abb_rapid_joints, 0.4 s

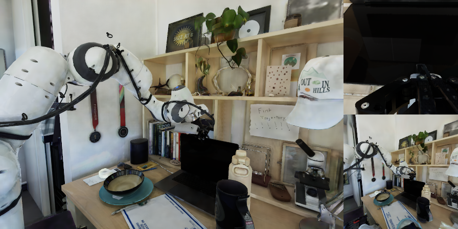R joints 6 30 -6 -97 0 161 -6, 809 14 240, 54 -2 -84, -9 99 -9, 0. Camera 73 -536 498, 67 74 -12, 74 -67 1
MoveAbsJ [6.3,29.7,-5.8,-96.6,0.1,160.6,-6.2], vmax, fine, tool0;
g_MoveTo 0.0;

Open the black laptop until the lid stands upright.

MoveAbsJ [6.3,31.4,-5.4,-93.8,0.8,159.1,-6.2], vmax, fine, tool0;
g_MoveTo 0.1;
